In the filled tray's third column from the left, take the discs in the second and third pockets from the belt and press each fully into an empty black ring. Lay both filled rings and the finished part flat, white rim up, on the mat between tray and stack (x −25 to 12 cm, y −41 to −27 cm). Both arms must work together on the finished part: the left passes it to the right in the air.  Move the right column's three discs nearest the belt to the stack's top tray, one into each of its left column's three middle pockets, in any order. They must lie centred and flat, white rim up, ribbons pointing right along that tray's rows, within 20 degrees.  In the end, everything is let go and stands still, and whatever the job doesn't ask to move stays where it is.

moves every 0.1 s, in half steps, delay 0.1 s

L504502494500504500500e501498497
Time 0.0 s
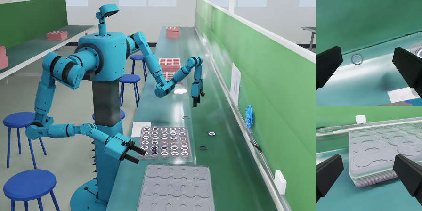C520 R481691597590534471468503405072e341676641 L565693784499600500465500406072e518667808

R501498504 L515506471498514501500e509492490
R501498504 L525514451498524501500e515486482
L533522433498536501500e519480476
L538530418498544501500e523474470
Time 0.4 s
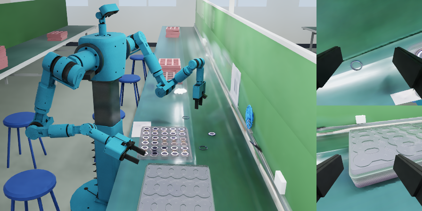C520 R481691597590534471468503405072e341676641 L570696778499600499454499411072e519666806

L540536411498548501500e526470465
L539542409498550501500e527466463
L538544412500550500500e528464460
L534546417500550500500e526462461
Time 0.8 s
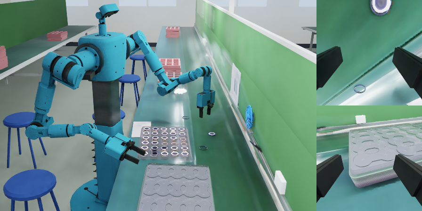C520 R481691597590534471468503405072e341676641 L579706760498600498425497434072e524660800

L530544430500548500500e523462464
L528542441501544497500e522464467
L523536453503538497500e517468470
L522528467503530497500e514470474
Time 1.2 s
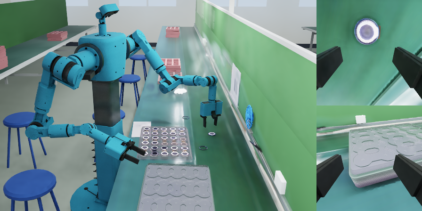C520 R481691597590534471468503405072e341676641 L585717746498600499407498464072e529653793

L517518477501522497500e510478481
L510508486501514497500e507486489
L504500492e504492494
L501496496
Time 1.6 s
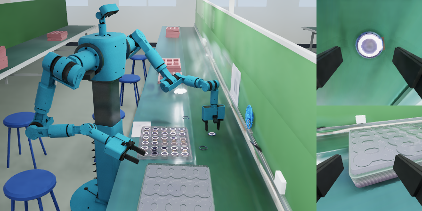C520 R481691597590534471468503405072e341676641 L588722742500600500403500477072e531650790

L501496496
L501496496
L502496495
L502494495
L501496496
hold
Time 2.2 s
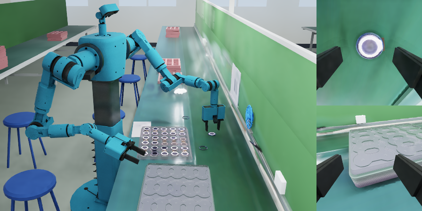C520 R481691597590534471468503405072e341676641 L588721742500600500403500478072e531649789

hold
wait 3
L498510501e500500500
L496528499e496506499
L496530501e494506496
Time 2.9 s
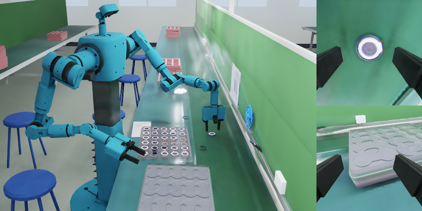C520 R481691597590534471468503405072e341676641 L588722741500600500402500478072e531649789

L499514503e497502497
hold
hold
hold
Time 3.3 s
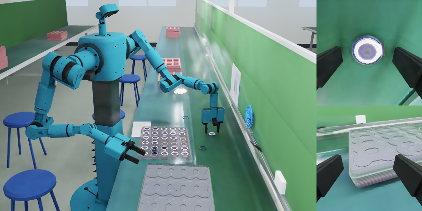C520 R481691597590534471468503405072e341676641 L588725741500600500402500478072e530650789

hold
L499502498500500500488
L500504500500500500488
L500504500500500500495
L502506499
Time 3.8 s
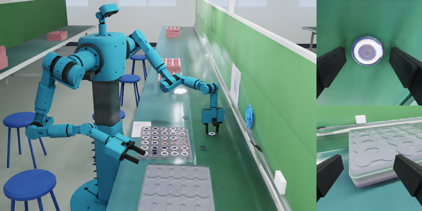C520 R481691597590534471468503405072e341676641 L588726741500600500402500478062e530650789

L502506499
L499504498
L499504498
L500506500
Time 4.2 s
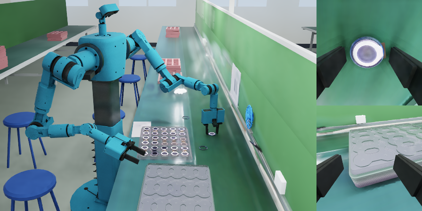C520 R481691597590534471468503405072e341676641 L588727741500600500402500478062e530650789

L502506499e508492505
L502504499e508492505
hold
hold
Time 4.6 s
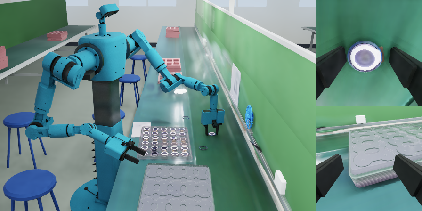C520 R481691597590534471468503405072e341676641 L587728739499600500402499479062e531649789

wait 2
L501502502
L501502504
L499502504
L499502504
L501502504
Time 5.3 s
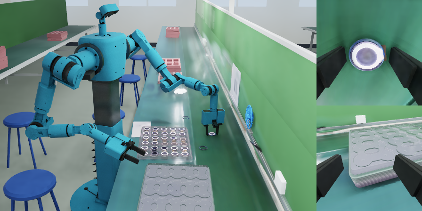C520 R481691597590534471468503405072e341676641 L588728740500600500402500478062e531649789

L502502506
L501502504
hold
hold
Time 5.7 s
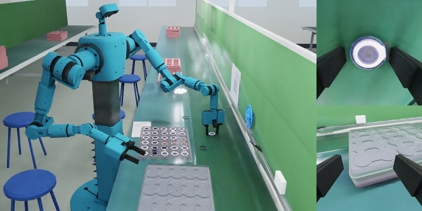C520 R481691597590534471468503405072e341676641 L588728741500600500402500478062e531649790

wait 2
L500500500500500500482
L498500501500500500482
L498500501500500500493
L500500500501500502495
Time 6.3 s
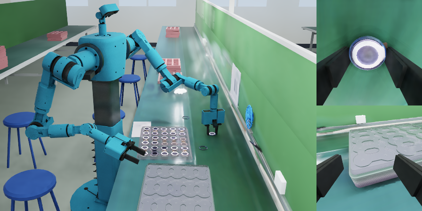C520 R481691597590534471468503405072e341676641 L588728741500600500402500478049e531649790

L500500500501500502495
hold
L502494499500500500506
L502490499
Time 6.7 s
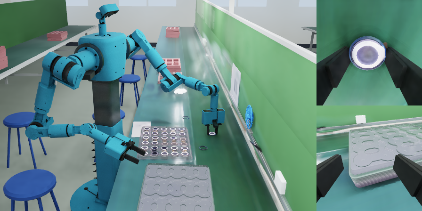C520 R481691597590534471468503405072e341676641 L588728741499600500402499478049e531649790

L501492502
L497496503
L498476501
L501452497
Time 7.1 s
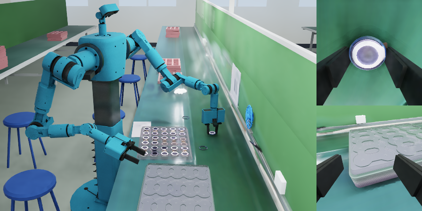C520 R481691597590534471468503405072e341676641 L588726742499600500402499479049e531649790

L503468497
L502492499
hold
hold
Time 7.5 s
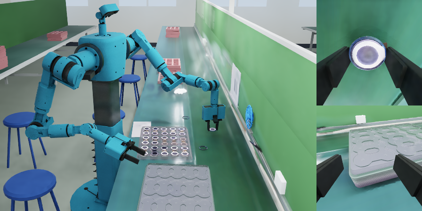C520 R481691597590534471468503405072e341676641 L589721741500600500402500479049e532648790

hold
L492492484496498501500e501496497
L469468437491496505500e505484483
L436438389486494514500e510466462
L406410358483494519500e514450450
L377394349487494522500e513440442
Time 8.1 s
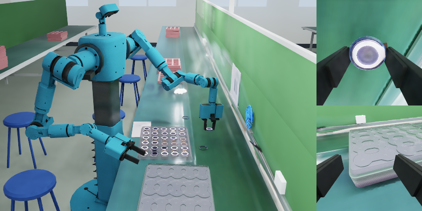C520 R481691597590534471468503405072e341676641 L578712725492599492404490474049e533643786

L358388367492496524500e510436439
L352392392498498524500e505436443
L363406422504502522500e502438448
L393430452506504517500e500452460
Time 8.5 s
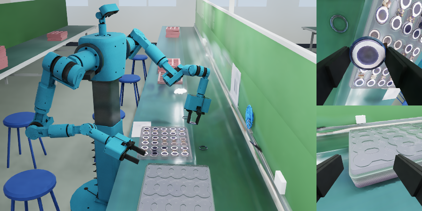C520 R481691597590534471468503405072e341676641 L547689698473595487409470471049e535631774

L436458476505502509500e498472477
L478484493e500490494
L496498499
hold
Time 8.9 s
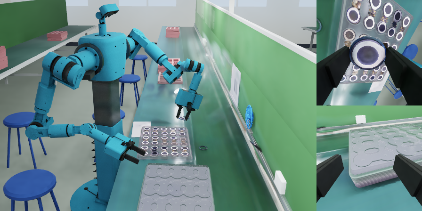C520 R481691597590534471468503405072e342677641 L534681693467594490411465472049e535625769

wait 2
R513500512502498499500e508504499
R542498546506492498500e530516494
R577490589509484497500e555528487
R603480631511476494500e580536481
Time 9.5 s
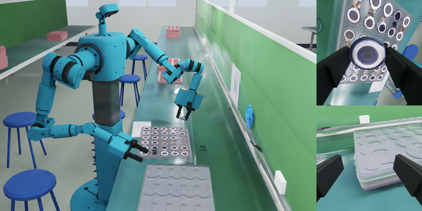C520 R487691604591534476472506404072e346679640 L534681693467594490411465472049e535625769

R617466664509468495500e603538478
R615456688505462496500e620536473
R602450699501460496500e626528473
R581452698496460495500e629518474
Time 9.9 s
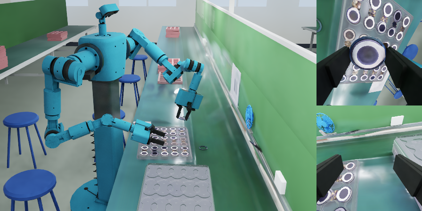C520 R513683646595532504500512401072e372686634 L534681693467594490411465472049e535625769

R556456688490462497500e623510476
R537468659485468499500e614502480
R523474632484472497500e598496483
R511484594487480498500e571494489
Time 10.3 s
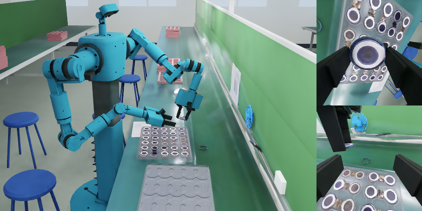C520 R522677678592533523523504403072e392688630 L534681693467594490411465472049e535625769

R505490554491490499500e545494494
R502496518e516498496
hold
hold
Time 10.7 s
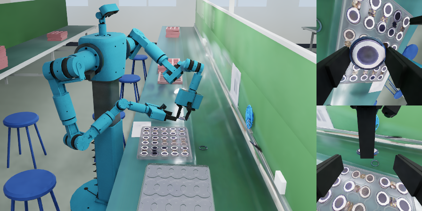C520 R523676688590534528530499404072e402687629 L534681693467594490411465472049e535625769

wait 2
R517506506e513498502
R558518519e543494512
R584522527e563488522
R567514520e551490518
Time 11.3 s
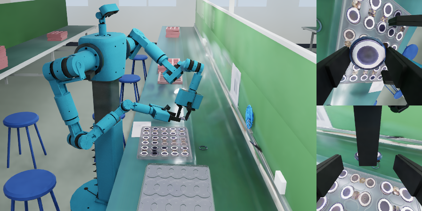C520 R531679691590534528530499404072e407687630 L534681693467594490411465472049e535625769

R529506509e522496507
R507500502
hold
hold
